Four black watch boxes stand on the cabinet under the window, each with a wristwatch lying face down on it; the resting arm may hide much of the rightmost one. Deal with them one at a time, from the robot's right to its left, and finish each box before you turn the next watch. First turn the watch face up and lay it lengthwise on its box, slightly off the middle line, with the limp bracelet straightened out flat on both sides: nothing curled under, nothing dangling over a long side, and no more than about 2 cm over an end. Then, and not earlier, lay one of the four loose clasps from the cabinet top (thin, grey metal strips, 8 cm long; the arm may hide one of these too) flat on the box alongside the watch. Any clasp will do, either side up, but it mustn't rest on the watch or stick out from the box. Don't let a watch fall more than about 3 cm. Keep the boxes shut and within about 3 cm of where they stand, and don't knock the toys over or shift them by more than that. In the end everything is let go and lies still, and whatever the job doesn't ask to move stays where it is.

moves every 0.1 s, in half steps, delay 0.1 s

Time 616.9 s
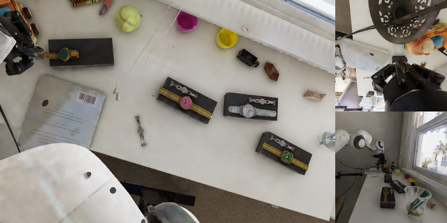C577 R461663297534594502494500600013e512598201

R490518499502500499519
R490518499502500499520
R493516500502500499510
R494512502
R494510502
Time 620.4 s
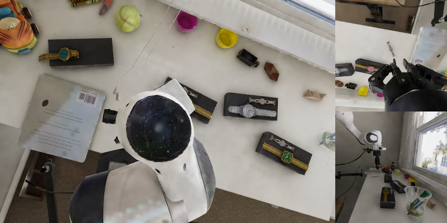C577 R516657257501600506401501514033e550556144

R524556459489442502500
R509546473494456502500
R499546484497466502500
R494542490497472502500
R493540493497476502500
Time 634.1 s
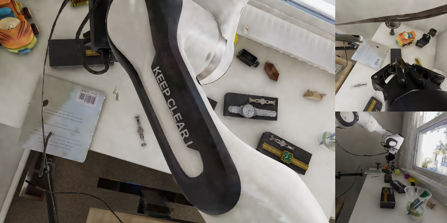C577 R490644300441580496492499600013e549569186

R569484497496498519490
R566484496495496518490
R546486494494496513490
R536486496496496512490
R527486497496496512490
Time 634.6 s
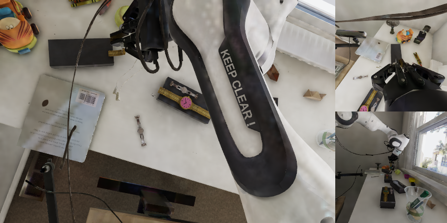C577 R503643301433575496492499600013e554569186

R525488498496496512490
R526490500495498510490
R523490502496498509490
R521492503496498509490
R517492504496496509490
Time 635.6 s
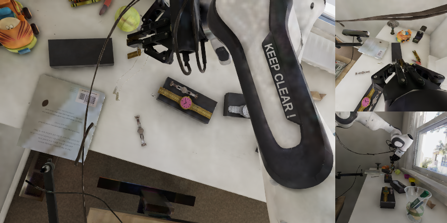C577 R511641300429570495492499600013e557569185

R499494506496496505490
R499494506496496505490
R500494507496498505490
R499496510
R501498509
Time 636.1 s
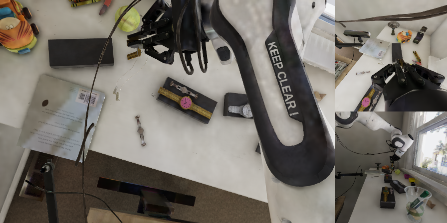C577 R512641300427569494492500600013e557569186

R500498507
R498498504
hold
hold
hold
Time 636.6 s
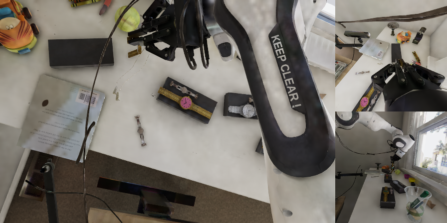C577 R512641301427568493491500600013e557571188

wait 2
R475508494
R452516492
R433516491
R424516491
R423512494
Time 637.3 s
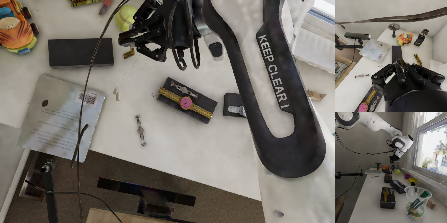C577 R505641300426567492489501599013e556571188

R426508495501504497490
R440498495502506496490
R450488496502506496490
R460484497502506496490
R463480497502506496490
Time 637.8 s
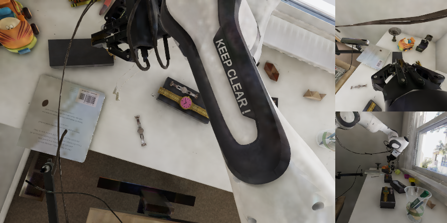C577 R492641299427567490488501599013e552570188

R464496499503506498490
R462512500503508498490
R461530498502508499490
R460542497501506497490
R459552495501506497490
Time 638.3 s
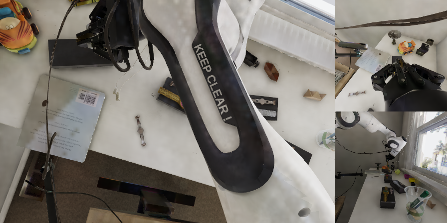C577 R485641298426567491489501599013e550570188

R458558498501506497490
R457562499502506499490
R457562499503506498490
R458562501
R460562500
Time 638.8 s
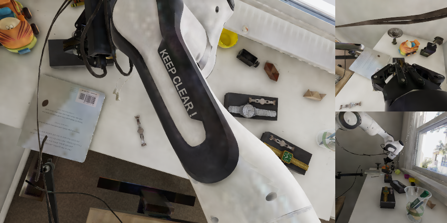C577 R478649297427567491490502599013e549571189

R461560498
R464554499
R471546499
R478540499
R484534501506500498490
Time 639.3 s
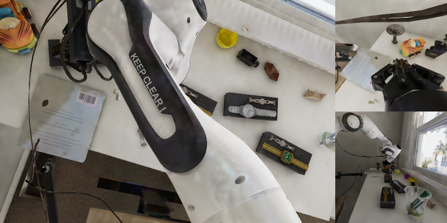C577 R470659297427568491491503600013e546574192

R487530501506500498490
R489526502506500498490
R489526502507500500490
R489526502507500500490
R489526502507500500490
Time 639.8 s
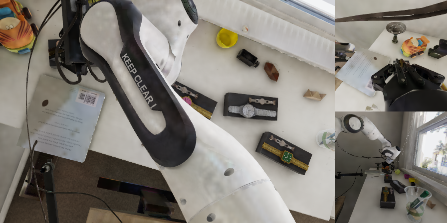C577 R468663296427568491491503599013e545575194

R492524503506502498490
R494520502508502497490
R497514502508502497490
R498510501507500500490
R498510501507500500490
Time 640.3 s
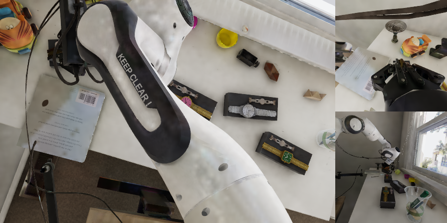C577 R467665297427568491491503600013e545576195

R500510500507500500490
R500508500
R501506497
hold
R503498498
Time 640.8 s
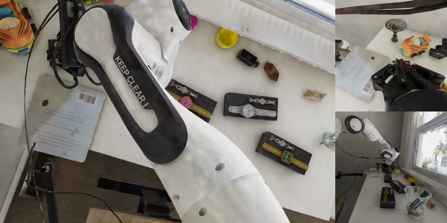C577 R466666297427568493491501600013e545576195

R503496498
R503496498
R503496498
R501496497
R501496497
R501496497
R501496497
hold
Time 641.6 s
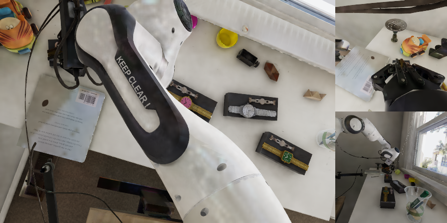C577 R467666297427568493491500600013e545576195

hold
hold
hold
hold
R500502500499500498517
R500502500499500498517
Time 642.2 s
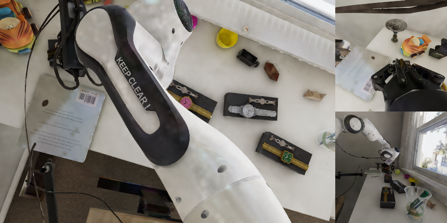C577 R467666297427568493491500600013e545575194

R500500500499500498517
R500500500499500498508
hold
hold
hold
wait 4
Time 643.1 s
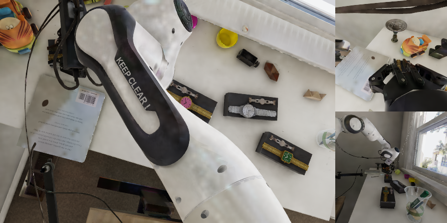C577 R467666297427568493491500600031e545575194

R511486502501500487540
R520472506503500475540
R530468510504500462540
R534468512504500455540
R535480511504500450536
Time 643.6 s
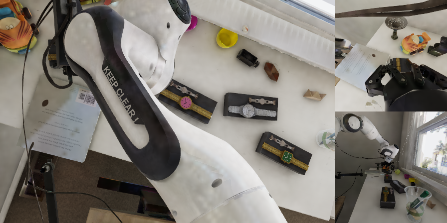C577 R469664297434575494491500600053e544574192

R538492511503500448526
R539506513502500447516
R537514514502500447507
R536522515502500447500
R534526516503498448500
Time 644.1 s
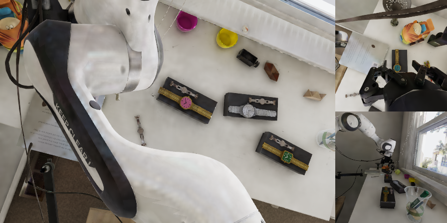C577 R477661298467594498492499600088e539572189

R532532520503498448500
R531538523502498447500
R518546522500498462500
R506554520499498479500
R501558516497498492500
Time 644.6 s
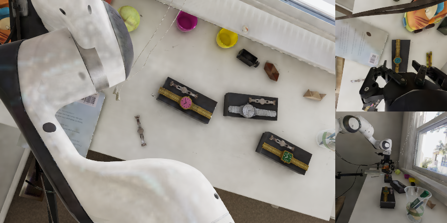C577 R483665299497600501492499600088e534574190

R502558515
R499550517
R494544516
R491536515
R491532513
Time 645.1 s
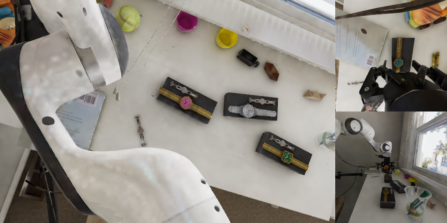C577 R485672299500600499492501600088e532576193

R491526513501496502460
R493522511501496502460
R493520511502496499460
R493520511500496500460
R492520510500496500460
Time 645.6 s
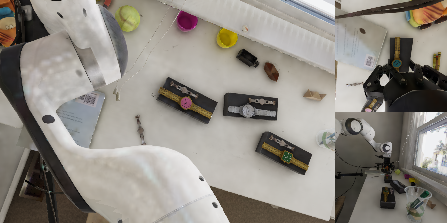C577 R484673300500600499492501600066e532577193

R492520510500496500460
R494520509500496500460
R495520508
R497520507
R497520507
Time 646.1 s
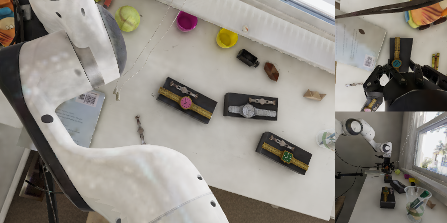C577 R484673300500600500492500600066e532577193

R496520505
R489520502500498500490
R483520499
R477520498
R481520496
R480520494498502501490
R480520494
R477520493
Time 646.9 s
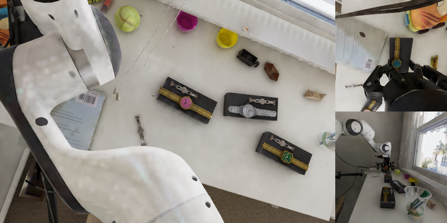C577 R481672300500600501491499600066e531577193

R477520493
R480520494
R485520495
R491520496
R492520498
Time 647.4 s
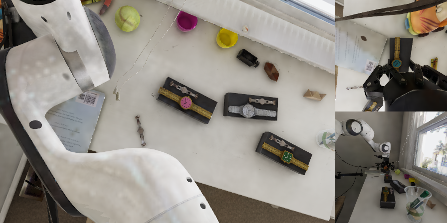C577 R479672299500600501491499600066e530578193

R493520497
R493520497
R493520497
R493520497
R493514497497502499519
R493508497497502499519
R494480499497502499519
R494450499498502501512
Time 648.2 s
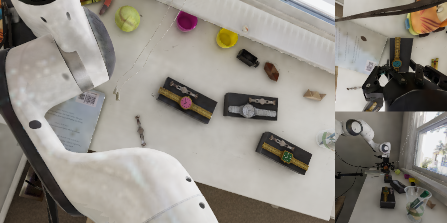C577 R479673299500600501492499600077e530577193

R509430487498488501500
R523424469497474499500
R538432448496460498500
R549442436494450499500
R558458423494444499460
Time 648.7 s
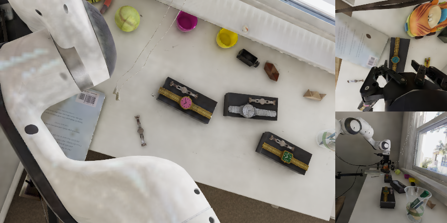C577 R480665299500600502481498598085e532575191

R561468417494442499460
R561476414496442500460
R559480413496442500461
R557482414498442501472
R555486415499440503482
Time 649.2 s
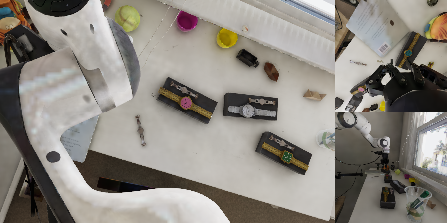C577 R488661290501600500453501588051e536569183

R554488416500440504492
R554490416500442504500
R553490415499442506500
R551490416499442506500
R548490415499442506500
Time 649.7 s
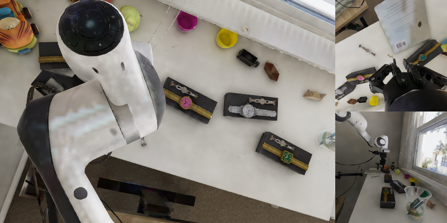C577 R499660279503600500423502564032e542562171

R548490418500442507500
R546492419500442507500
R547494421500442507500
R545500422500444507500
R546504423500444507500
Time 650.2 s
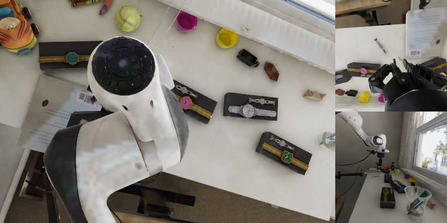C577 R508660268503600499406503534032e545559161

R546512426500444507500
R543518430500444507500
R543524433503444508500
R539528438503444508500
R527520450503458508500
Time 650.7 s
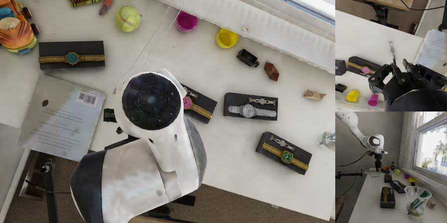C577 R516665258503600499400503501032e548557152

R520522457502468506500
R513520464502474506500
R509522469502476506500
R509520473502480506500
R506510480502486506500
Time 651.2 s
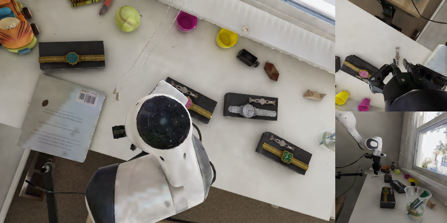C577 R520671253503600499402503483032e550557149

R504506483502490506500
R500506486502494506500
R500508488502494506500
R498506489502496506500
R498508489502496506500
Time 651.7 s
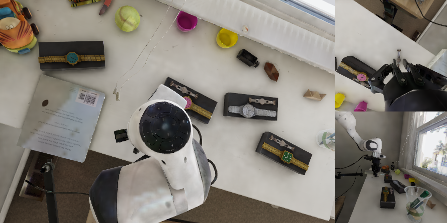C577 R521674252503600499402502479032e550557149

R497510492502496506500
R497508492502496506500
R497504495502496506500
R497500495499496506500
R497498495499496506500
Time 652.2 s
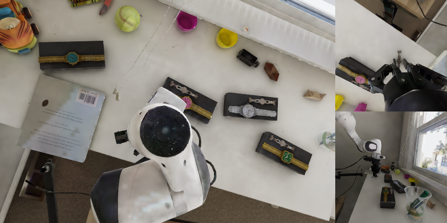C577 R521676251502600500402502479032e550557149

R497498495499496506500
R497498495499496506500
R498498497
R500498496
R501498497
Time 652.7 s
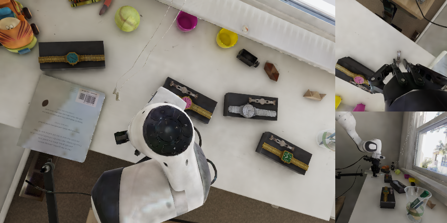C577 R520676251500600499403500477032e550557149

R501498497
R503498498
R502496499
R502496499
R501496497
R501496497
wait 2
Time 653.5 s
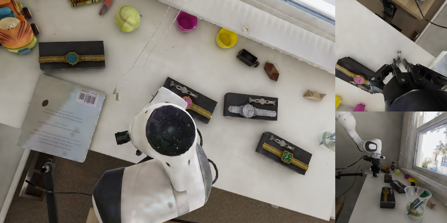C577 R520676251500600499403500477032e550557149

hold
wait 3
R499506498
R501510497
R500512500
R501510502
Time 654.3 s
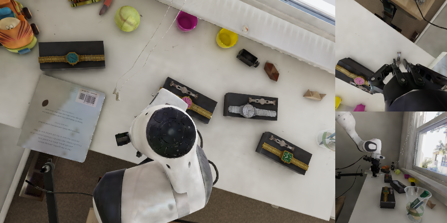C577 R521676250500600499403500477032e550557148

R499508503502502499468
R499506506502502499468
R498506504502502499471
R498506504500502500481
R498506504500502500488
